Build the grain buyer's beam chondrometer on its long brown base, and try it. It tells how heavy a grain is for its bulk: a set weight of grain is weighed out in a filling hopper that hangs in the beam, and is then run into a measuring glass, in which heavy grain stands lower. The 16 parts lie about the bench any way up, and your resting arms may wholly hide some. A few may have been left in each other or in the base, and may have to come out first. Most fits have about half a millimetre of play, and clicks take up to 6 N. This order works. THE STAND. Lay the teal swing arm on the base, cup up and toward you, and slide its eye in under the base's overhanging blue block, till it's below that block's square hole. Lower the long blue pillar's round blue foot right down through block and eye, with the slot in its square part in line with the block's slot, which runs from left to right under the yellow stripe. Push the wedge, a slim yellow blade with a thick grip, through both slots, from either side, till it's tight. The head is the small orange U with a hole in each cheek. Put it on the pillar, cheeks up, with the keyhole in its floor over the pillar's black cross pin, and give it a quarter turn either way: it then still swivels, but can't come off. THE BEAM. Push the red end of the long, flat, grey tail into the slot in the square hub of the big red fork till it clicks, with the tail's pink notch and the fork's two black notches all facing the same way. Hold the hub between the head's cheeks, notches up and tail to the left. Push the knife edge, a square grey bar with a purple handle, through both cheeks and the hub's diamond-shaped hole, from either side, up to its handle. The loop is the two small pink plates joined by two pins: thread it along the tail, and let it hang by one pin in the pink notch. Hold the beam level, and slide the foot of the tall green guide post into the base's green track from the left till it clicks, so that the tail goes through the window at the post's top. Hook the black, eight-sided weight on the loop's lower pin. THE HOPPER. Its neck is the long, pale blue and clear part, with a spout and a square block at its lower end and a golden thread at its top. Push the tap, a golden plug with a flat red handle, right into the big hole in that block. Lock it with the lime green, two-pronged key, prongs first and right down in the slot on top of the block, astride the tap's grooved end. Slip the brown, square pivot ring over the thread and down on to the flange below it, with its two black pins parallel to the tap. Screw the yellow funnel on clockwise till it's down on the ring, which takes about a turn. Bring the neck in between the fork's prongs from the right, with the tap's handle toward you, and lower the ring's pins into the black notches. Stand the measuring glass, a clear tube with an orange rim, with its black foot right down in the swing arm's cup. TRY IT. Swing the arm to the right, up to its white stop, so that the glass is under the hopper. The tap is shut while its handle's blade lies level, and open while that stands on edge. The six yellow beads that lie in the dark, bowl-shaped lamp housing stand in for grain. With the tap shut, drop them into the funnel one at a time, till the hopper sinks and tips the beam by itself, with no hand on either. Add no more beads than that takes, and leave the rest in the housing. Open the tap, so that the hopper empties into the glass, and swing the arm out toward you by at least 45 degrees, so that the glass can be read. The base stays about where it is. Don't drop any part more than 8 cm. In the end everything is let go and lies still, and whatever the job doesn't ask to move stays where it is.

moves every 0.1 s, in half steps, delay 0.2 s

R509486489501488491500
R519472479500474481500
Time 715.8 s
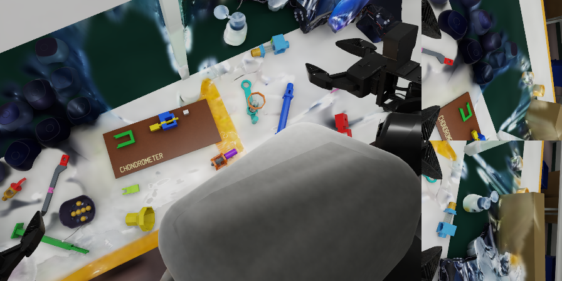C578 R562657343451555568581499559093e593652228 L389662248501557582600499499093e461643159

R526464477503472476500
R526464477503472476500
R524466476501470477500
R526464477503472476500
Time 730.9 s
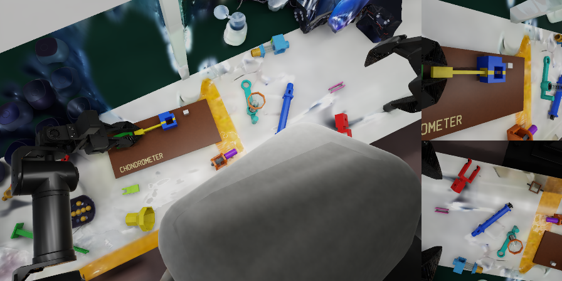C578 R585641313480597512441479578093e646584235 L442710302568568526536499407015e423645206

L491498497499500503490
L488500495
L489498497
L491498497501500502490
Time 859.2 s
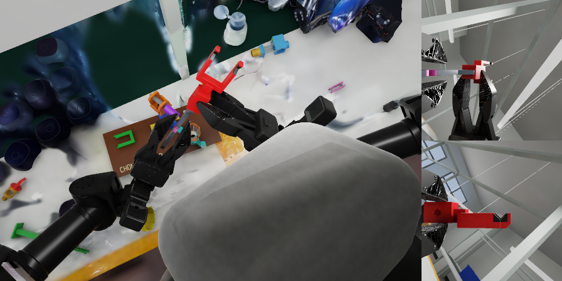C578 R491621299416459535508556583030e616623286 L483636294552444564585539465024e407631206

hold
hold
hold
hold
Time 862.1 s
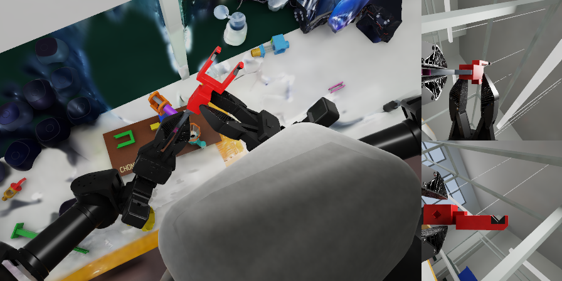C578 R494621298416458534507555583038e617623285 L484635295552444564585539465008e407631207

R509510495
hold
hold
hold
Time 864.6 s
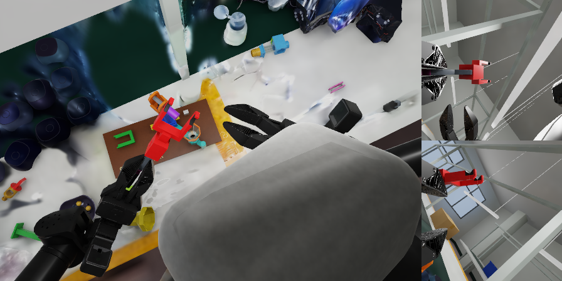C578 R503629293407475528507562578047e630609280 L466634272552443564585539465008e405626185

R507496496486482477500
R506494498486482477500
R502496499486480477500
R499496504489480478500
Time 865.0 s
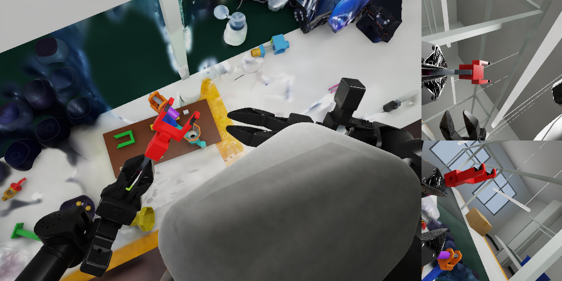C578 R504632291401497515509570570047e639592273 L466634272552443564585539465008e405626185

R490504516489480478500
R481510527488480476500
R470518539488480476500
R463520548489478478500
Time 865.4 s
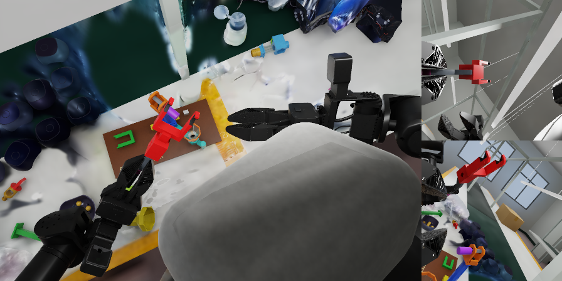C578 R504636291401517499513577562047e641585271 L466634272552443564585538465008e405626185

R460524551489478478500
R458526553488480476500
R460528551488480476500
R458526551486480477500
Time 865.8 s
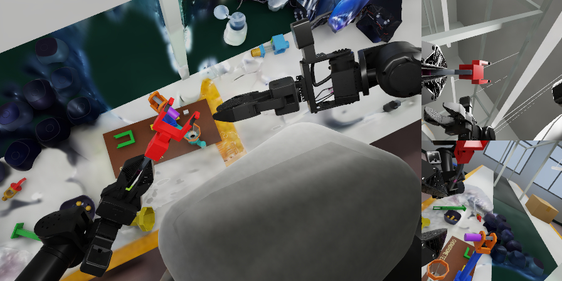C578 R497643299408534481518581556047e632589286 L466634272552443564585538465008e405626185

R461526548486482477500
R465520543490486482500
R473518534491488486500
R485510518495494491500
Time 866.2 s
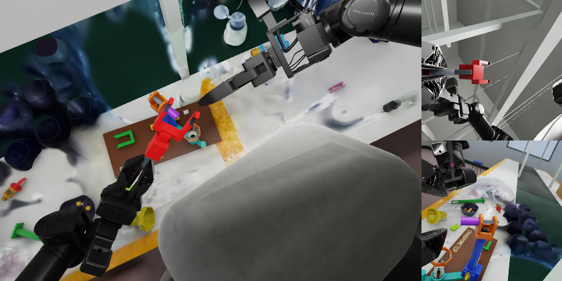C578 R490650307419546464525583550047e615592303 L466634272552443564585538465008e405626185

R482506504499498496500
R483510493
R482512491497496499500
R486510494
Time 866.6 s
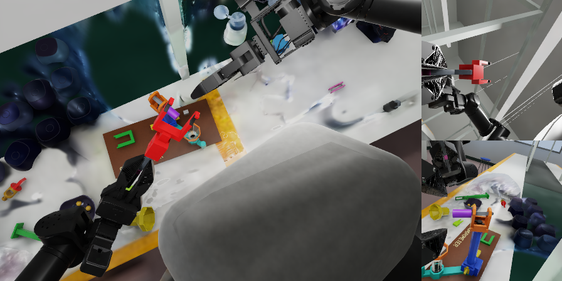C578 R487652311423550460528583549047e606592308 L466634272552443564585538465008e405626185

R487508494
R489508493497498499500
R490508495
R490506495
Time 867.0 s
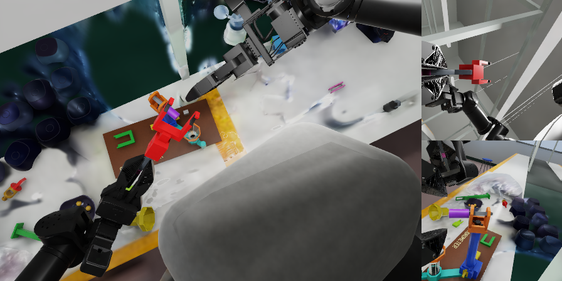C578 R484654310424550459528583549047e603593310 L466634272552443564585538465008e405626185

R491506492499498498500
R494504494
R496500495
hold
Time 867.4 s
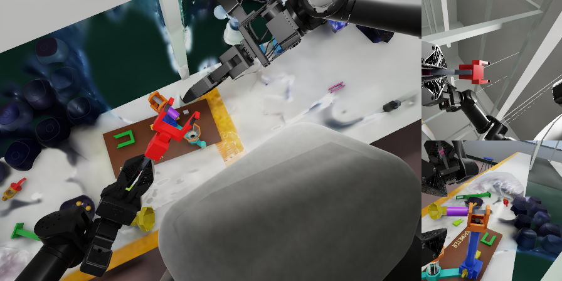C578 R482656310425551458528583549047e601593311 L466634272552443564585538465008e405626185

R499498496
R499498496
hold
hold
hold
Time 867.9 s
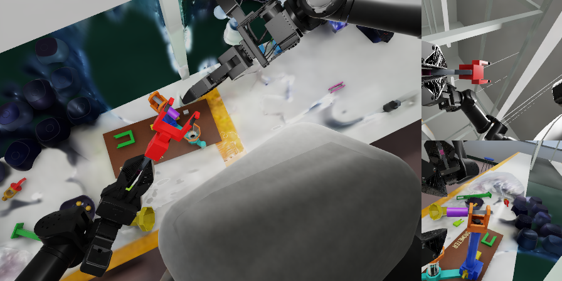C578 R482656309425551458528583549047e600593311 L466634272552443564585538465008e405626185

R480512490500500500491
R467522481500500500491
R472520479498500501493
R479516486
R479514488
R481514487
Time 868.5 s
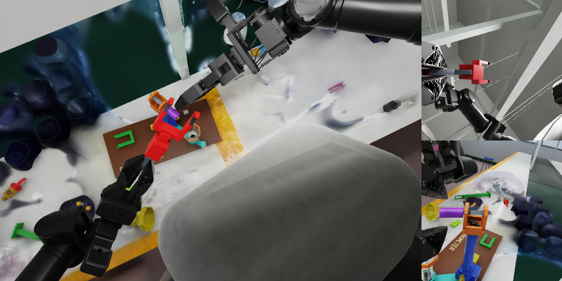C578 R477659307425550458528583549039e597595312 L466634272552443564585538465008e405626185

R489510491
R489508493
R490508495
R489508493
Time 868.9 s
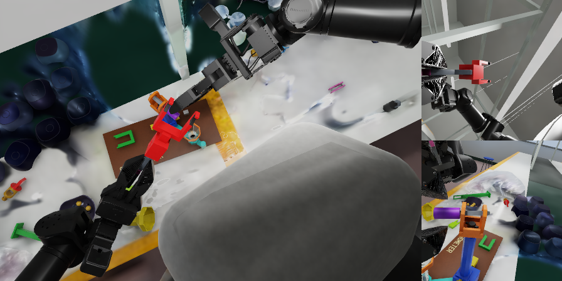C578 R474661305425550458528583548039e595597312 L466634272552443564585538465008e405626185

R492508496
R492506494
R492508496
R492506496
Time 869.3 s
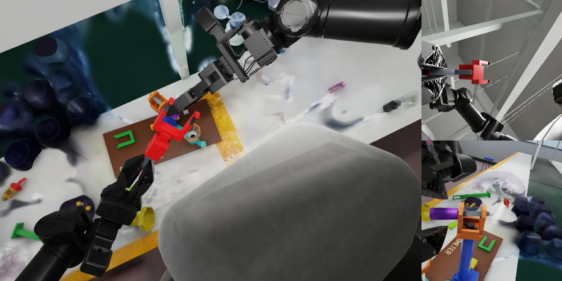C578 R472662304425550458528583548039e593598312 L466634272552443564585538465008e405626185

R497504499
hold
hold
hold
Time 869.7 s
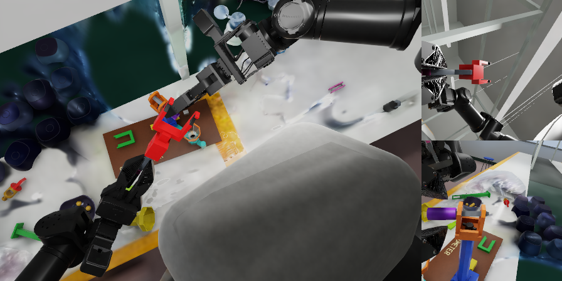C578 R471663303425550458528583548039e593598313 L466634272552443564585538465008e405626185

R500502500500500500461
R500502500500500500461
R500502500500500500472
R500500500500500500483
R500500500500500500483
